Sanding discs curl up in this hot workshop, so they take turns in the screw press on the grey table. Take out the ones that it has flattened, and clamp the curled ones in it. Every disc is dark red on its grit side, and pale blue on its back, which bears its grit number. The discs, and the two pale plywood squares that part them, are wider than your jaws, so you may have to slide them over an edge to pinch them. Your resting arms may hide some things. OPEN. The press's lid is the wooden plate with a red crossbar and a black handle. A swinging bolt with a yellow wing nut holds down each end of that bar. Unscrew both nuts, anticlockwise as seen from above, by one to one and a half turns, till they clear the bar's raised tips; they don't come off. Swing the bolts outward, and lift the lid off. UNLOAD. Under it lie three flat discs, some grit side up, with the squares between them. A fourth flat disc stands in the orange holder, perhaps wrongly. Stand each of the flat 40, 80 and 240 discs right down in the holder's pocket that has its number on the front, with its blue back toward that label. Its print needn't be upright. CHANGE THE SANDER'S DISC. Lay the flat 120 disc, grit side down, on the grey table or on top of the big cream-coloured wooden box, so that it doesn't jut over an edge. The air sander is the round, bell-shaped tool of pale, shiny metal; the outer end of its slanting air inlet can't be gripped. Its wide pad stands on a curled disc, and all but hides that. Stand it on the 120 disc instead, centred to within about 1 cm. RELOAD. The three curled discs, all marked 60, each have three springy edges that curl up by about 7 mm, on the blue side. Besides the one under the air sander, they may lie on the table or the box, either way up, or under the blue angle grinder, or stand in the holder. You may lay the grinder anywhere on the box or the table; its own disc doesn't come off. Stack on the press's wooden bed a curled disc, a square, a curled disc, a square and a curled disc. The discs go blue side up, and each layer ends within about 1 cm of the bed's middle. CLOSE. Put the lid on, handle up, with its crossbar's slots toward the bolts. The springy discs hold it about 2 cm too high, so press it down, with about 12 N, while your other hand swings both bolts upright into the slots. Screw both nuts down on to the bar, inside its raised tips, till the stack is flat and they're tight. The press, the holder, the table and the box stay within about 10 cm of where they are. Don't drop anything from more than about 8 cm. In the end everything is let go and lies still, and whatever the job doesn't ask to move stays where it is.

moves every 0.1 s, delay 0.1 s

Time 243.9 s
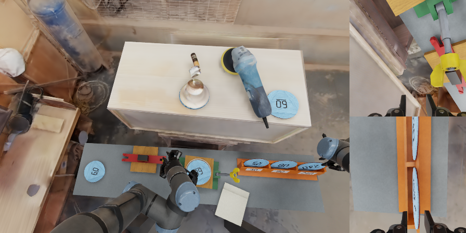C569 R668728276498598481507519598026 L478712284471581552440527424030

L444482502481512510500
L450484499483511508500
L456486496485510506500
L463489495487508505500
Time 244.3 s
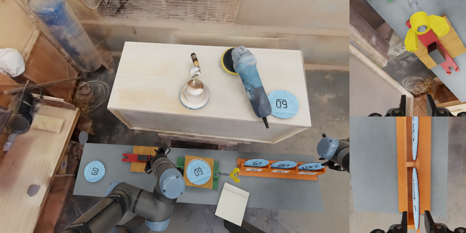C569 R668728276498598481507519598026 L464708285468585541431509428030

L471491495490507503500
L479494496493505502500
L487496497495503501500
L493498498497502501500
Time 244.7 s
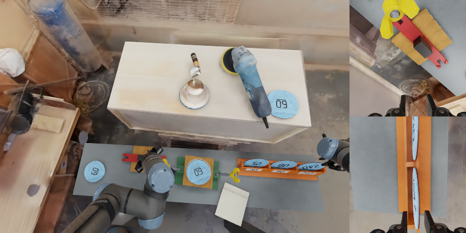C569 R668728276498598481507519598026 L456705284467588535426500432030

L496499499
hold
hold
hold
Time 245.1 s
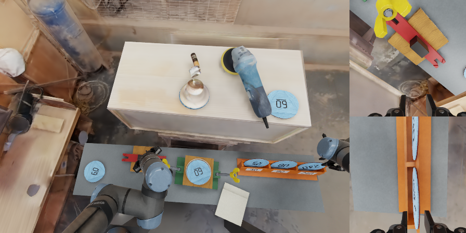C569 R668728276498598481507519598026 L455705283467588534426498433030

L498501502
L494504506498501500500
L486510512496501500500
L477517518492503501500
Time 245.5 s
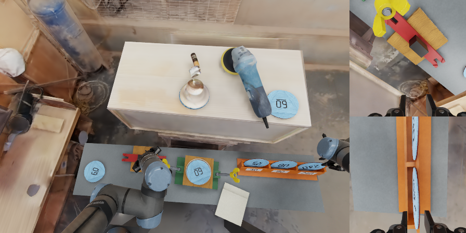C569 R668728276498598481507519598026 L454705284467588534426498433030

L465524524489504501500
L454531529486505501500
L442539533484507500500
L430546534482508498500
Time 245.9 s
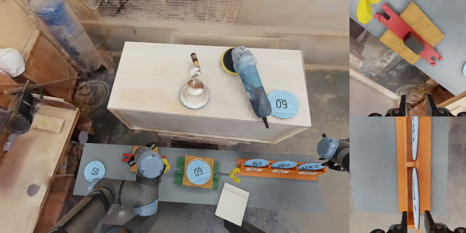C569 R668728276498598481507519598026 L447711289467591527424492436030

L419553532481509497500
L409559528481510495500
L402564522482511493500
L396568515483511490500
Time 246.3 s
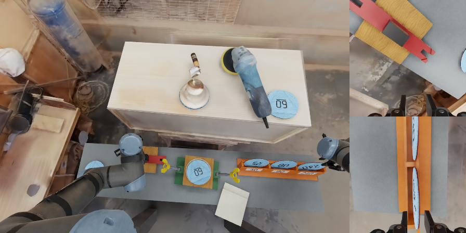C569 R668728276498598481507519598026 L428722297471594515419484444030

L393571507485512488500
L392573498487512487500
L418556495491509490500
L421556489493509490500
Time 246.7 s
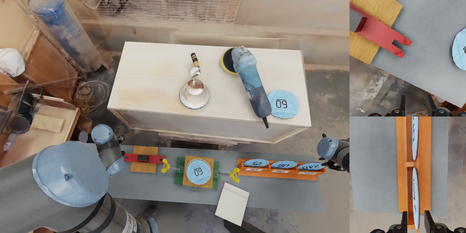C569 R668728276498598481507519598026 L403739300480598504413484454030

L424556483494508489500
L423558478495508489500
L424559473497508488500
L431556471498508489500
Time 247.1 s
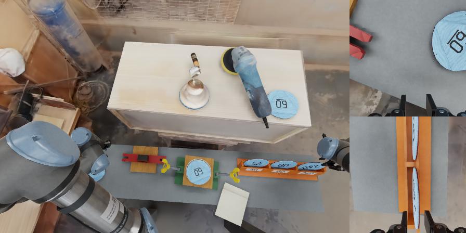C569 R668728276498598481507519598026 L384752296489599500408490461030

L441550472500507490500
L453541475500506492500
L466531481501504494500
L479520487500502496500
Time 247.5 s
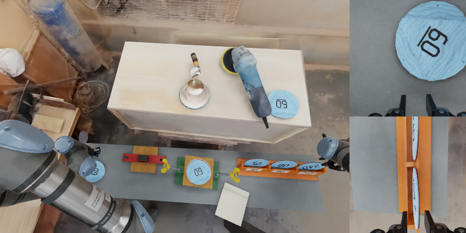C569 R668728276498598481507519598026 L369764290498600499406498467030

L488512493
L494507496
L498504498
L500502499
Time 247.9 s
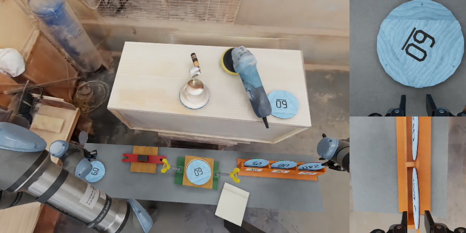C569 R668728276498598481507519598026 L365767287500600499405500468030

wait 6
R494498500499498500500
R476493497497493500500
R450485492493485500500
R422476483489477500500
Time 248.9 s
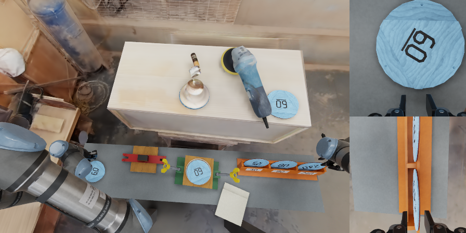C569 R666728276499598480505520598026 L365768287501600499405500468030

R399469470485468500500
R386463454482461499500
R410470459485468499500
R413469446484465497500
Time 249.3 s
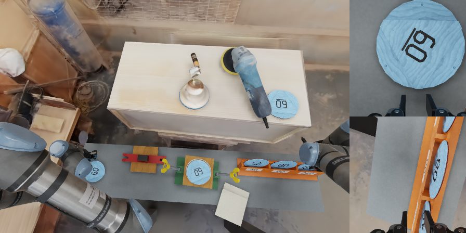C569 R644721271505595469483531594026 L365768287500600499405500468030

R421469435483462496500
R428468424481458494500
R440468419481457492500
R456472422483459492500
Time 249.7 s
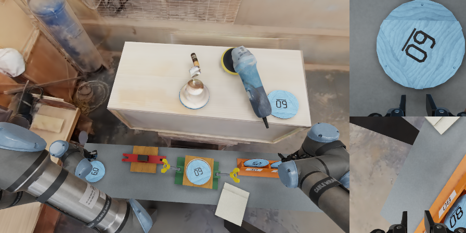C569 R624714256518590460457544579026 L365768287500600499405500468030

R472477433486465492500
R484483450489473493500
R493489468493482495500
R497494482496489497500
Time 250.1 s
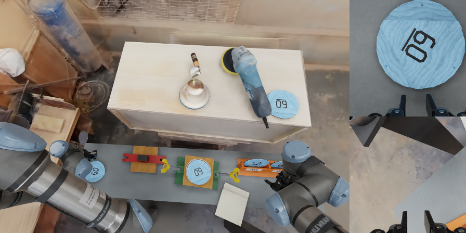C569 R615708240537583457439556556026 L365768287500600499405500468030

R499497491498494499500
R500499495
R500500497
hold
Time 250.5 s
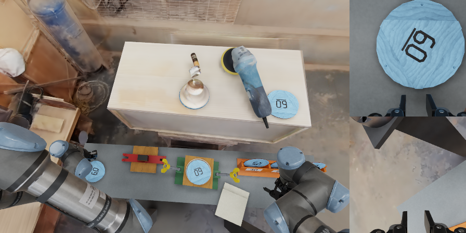C569 R615707237541581458437558551026 L365768287500600499405500468030

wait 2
R498500501
R494502503499498499500
R486505506498494497500
R476509510497490496500
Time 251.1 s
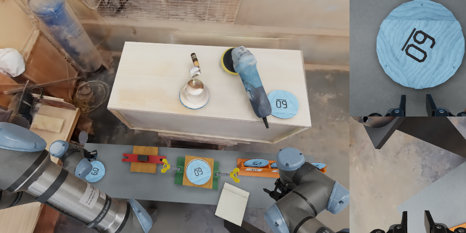C569 R614707236542581458436559550026 L365768287500600499405500468030

R465513513495485494500
R454518515495481492500
R444523514494476490500
R435528511494472488500
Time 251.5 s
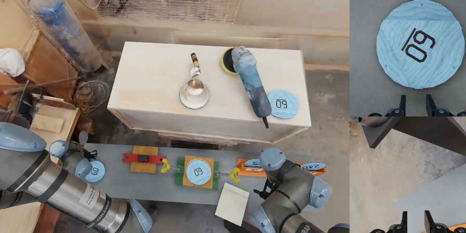C569 R607710239550577460434563540026 L365768287500600499405500468030

R427533506494469486500
R421538499494465484500
R417544490495463483500
R417548481497460481500
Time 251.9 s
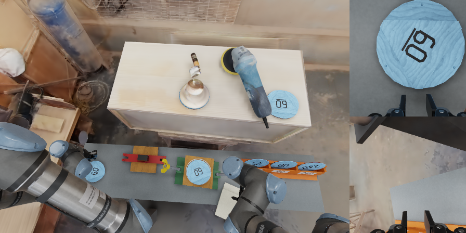C569 R591717240567569471434572519026 L365768287500600499405500468030

R418553471499458480500
R423556463501456480500
R430559455503455479500
R439561450505455480500
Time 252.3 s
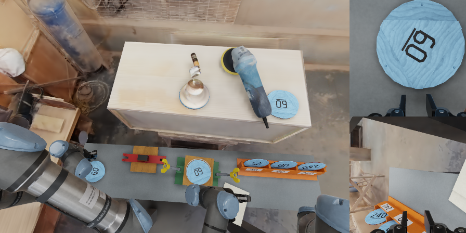C569 R571729235583556496444583496026 L365768287500600499405500468030

R449562446507454480500
R459563445509455481500
R469562447510455482500
R478559451512457484500
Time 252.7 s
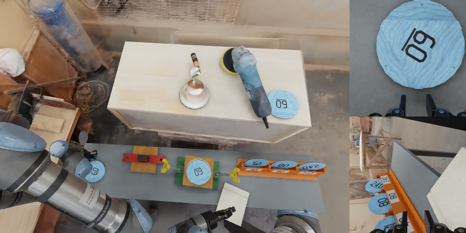C569 R557743222586541531463591482026 L365768287500600499405500468030

R486556456512458486500
R493552462513461488500
R497548469512463490500
R500543476512467492500
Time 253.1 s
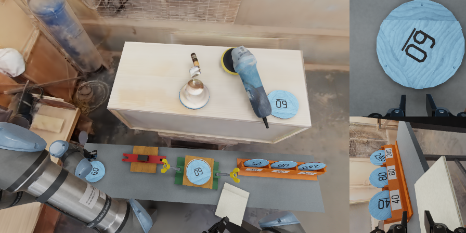C569 R553756211573526563482597481026 L365768287500600499405500468030

R502537482511471493500
R502531487510475495500
R502524491508480496500
R502518494506486498500
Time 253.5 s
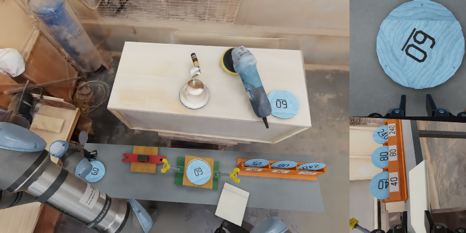C569 R553765206556515581492599487026 L365768287500600499405500468030

R501512497504491499500
R501508498502495500500
R500505499
R500503500
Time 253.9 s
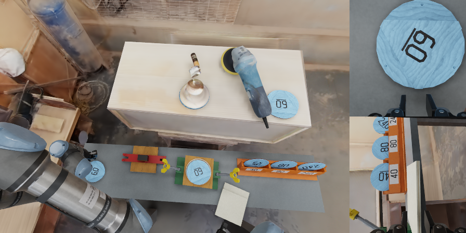C569 R554768205548511587495599490026 L365768287500600499405500468030

R500502500
hold
hold
hold
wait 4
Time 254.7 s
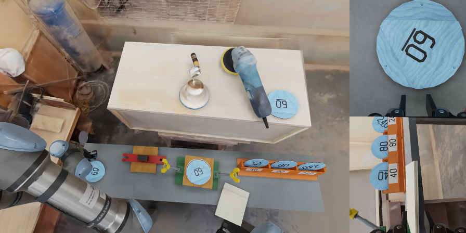C569 R554769205548511587494599490026 L365768287500600499405500468030

R502501505
R505501510
R507501514
R510500518
R511500519
R511499519
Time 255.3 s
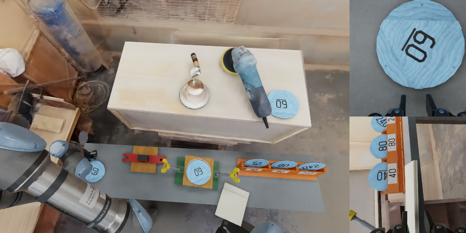C569 R555770207548511587494599490026 L365768287500600499405500468030

R509499517
R509499516
R508499515
R507499513
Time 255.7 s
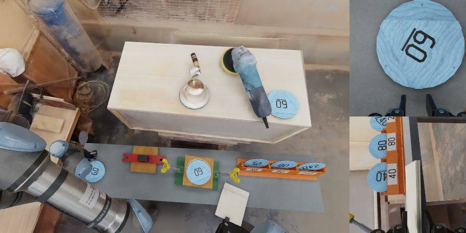C569 R557770211548511587494599490026 L365768287500600499405500468030

R506499510
R504499507
R503499505
R502499503
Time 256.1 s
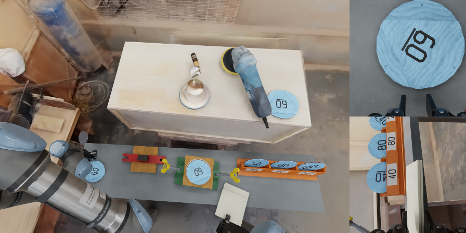C569 R558770214548511587494599490026 L365768287500600499405500468030

R502499502500500499474
R501499501500500499474
R501499501500500499474
hold
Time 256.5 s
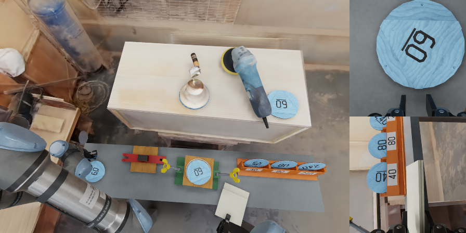C569 R559770214548511587495599490021 L365768287500600499405500468030

R501499500500500500484
R500500500500500500492
R500496500500500500492
R500492499500500500492
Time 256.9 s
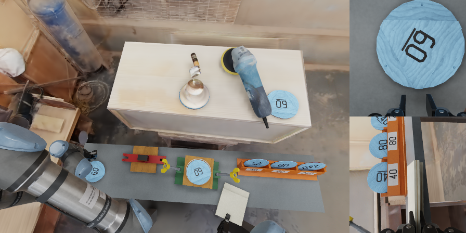C569 R559769215548511587495599490008 L365768287500600499405500468030

R499488499
R499485499
R499483499
R499482499
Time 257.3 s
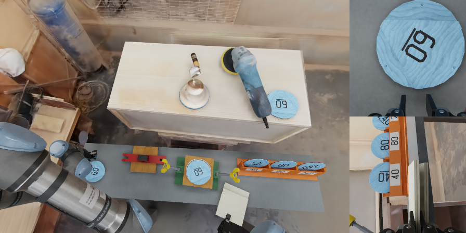C569 R559767215548511587495599491007 L365768287500600499405500468030

R499484499
R499486499
R499490499
R499494499
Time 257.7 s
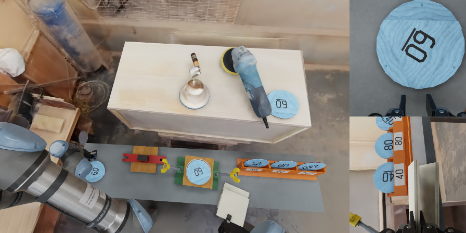C569 R559763215548511587495599491007 L365768287500600499405500468030

R499496499
R499498499
hold
hold
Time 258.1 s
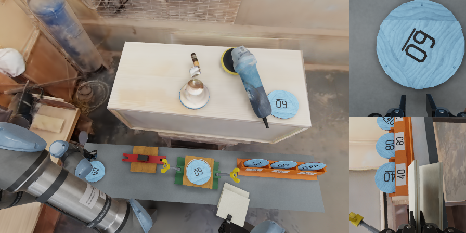C569 R559762215548511587495599491007 L365768287500600499405500468030

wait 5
R492494499499498499493
R472477495498494497493
R445453491496488493493
R420427489495482489493
R405408490495479487493
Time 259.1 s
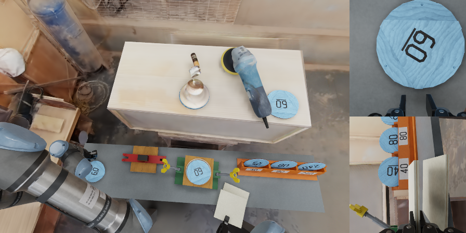C569 R553757213544511589498599489007 L365768287500600499405500468030

R423424492496482489493
R428423495497483489493
R445438498498487491493
R462455499498491494493
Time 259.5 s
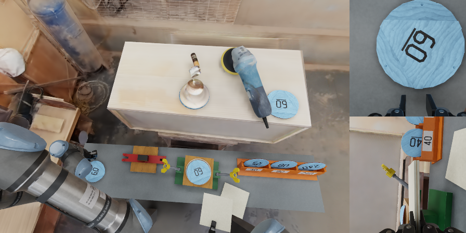C569 R533738211531510595510599486007 L365768287500600499405500468030

R476471500499494496493
R487484500499497498493
R493493500
R496497500
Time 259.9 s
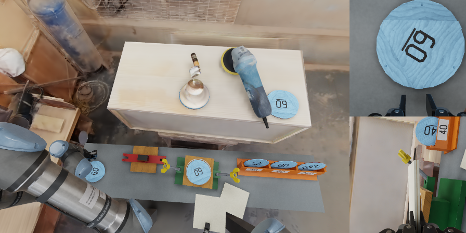C569 R526729211525510596515598486007 L365768287500600499405500468030

R498499500
hold
hold
hold
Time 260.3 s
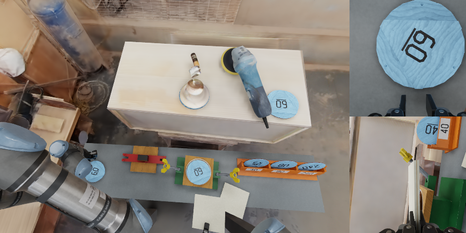C569 R525728211525510596515598485007 L365768287500600499405500468030

R497502507500500501493
R488505527501500504493
R479509555503500508493
R472513583505500512493
R472515603506500514493
R477515607506500514493
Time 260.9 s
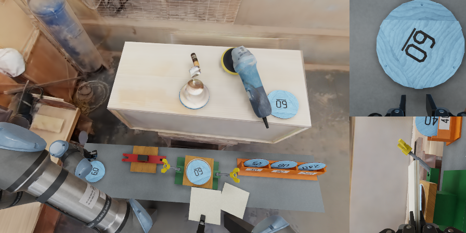C569 R520730225524510597508599488007 L365768287500600499405500468030

R485512592505500512493
R492508565504500508493
R497505539503500505493
R499503521
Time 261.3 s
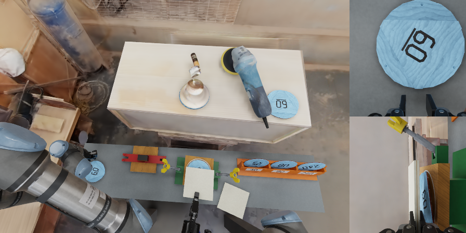C569 R516733244523509597500600491007 L365768287500600499405500468030

R500502510
R501502505
R501501502
hold
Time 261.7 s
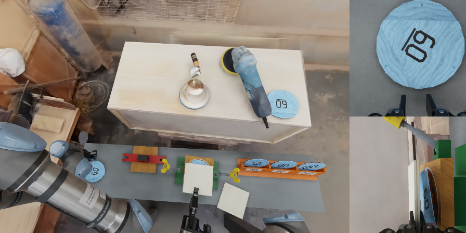C569 R515733248523508597498600492007 L365768287500600499405500468030

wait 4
R500504499
R500508499
R500511499
R500513499
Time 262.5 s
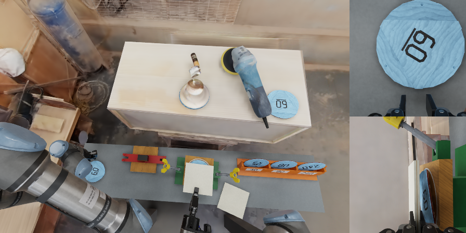C569 R516734248523507597498600493007 L365768287500600499405500468030

R500511499
R500509499
R499509499500500500517
R499510499500500500517
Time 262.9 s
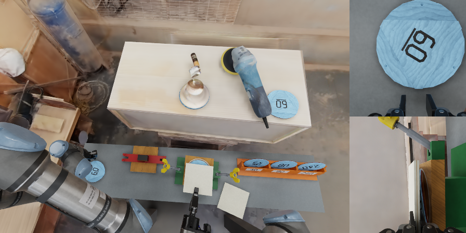C569 R516737248523507597498600493007 L365768287500600499405500468030

R499508500500500500517
R499506500500500500517
R500504500500500500512
R500502500
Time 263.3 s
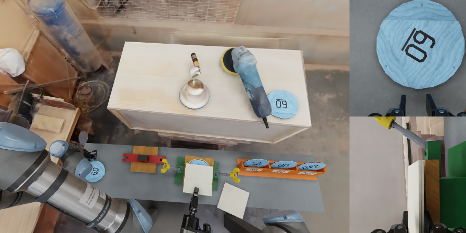C569 R516738247523507597498600493024 L365768287500600499405500468030

R500502495
R499501489
R499501485
R499501482
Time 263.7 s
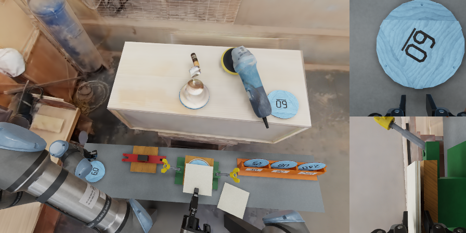C569 R516739246523507597498600493024 L365768287500600499405500468030

R500501480
R500501479
R500501481
R500501483
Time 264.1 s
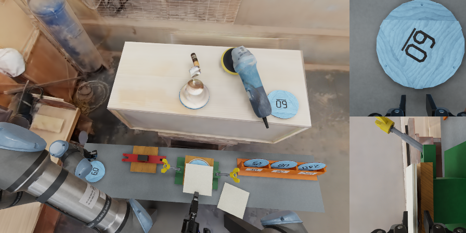C569 R516739242523507597498600493024 L365768287500600499405500468030

R500501488
R500500492
R500500496500500500476
R500500498500500500476
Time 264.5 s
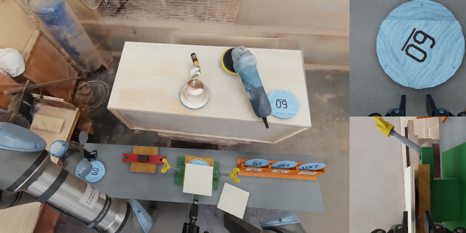C569 R516739239523507597498600493024 L365768287500600499405500468030

R500500499500500500476
hold
R500500504500500500486
R501500509
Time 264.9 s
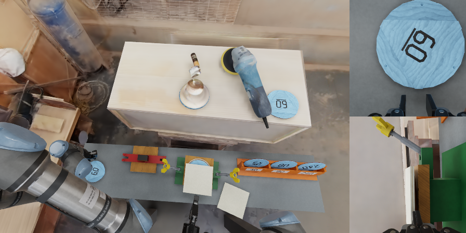C569 R516739238523507597498600493000 L365768287500600499405500468030

R502500513
R502500517
R503500519
R503500520
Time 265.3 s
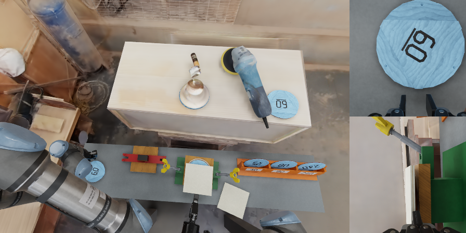C569 R516739241523507597498600493000 L365768287500600499405500468030

R503500516
R503500515
R503500514
R502500512
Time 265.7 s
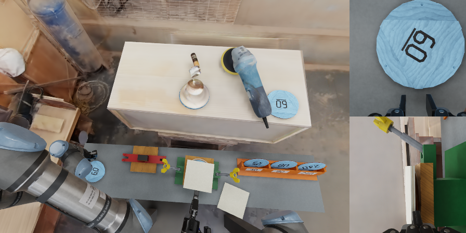C569 R516740245523507597498600493000 L365768287500600499405500468030

R502500512
R502499512
R502499511
R502499509
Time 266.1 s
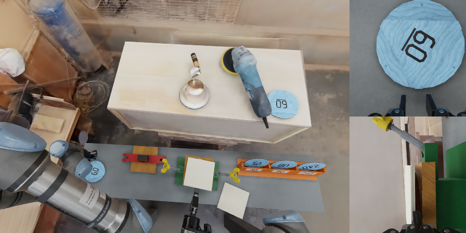C569 R517740247523507597498600493000 L365768287500600499405500468030

R502500507
R501500504
R501500503
R501495499
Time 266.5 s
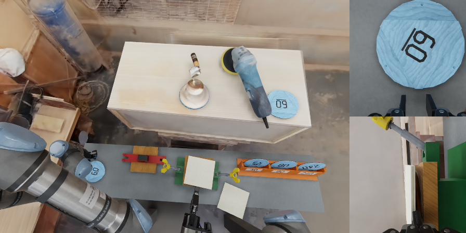C569 R517739249523507597498600493000 L365768287500600499405500468030

R500489495
R500487494
R499485494500500500528
R499484495500500500528
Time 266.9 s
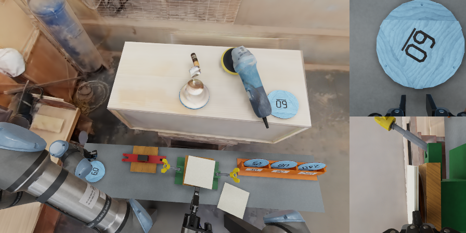C569 R517738248523507597499600493000 L365768287500600499405500468030

R500488497500500500528
R500491498500500500528
R500495499500500501518
R500497499
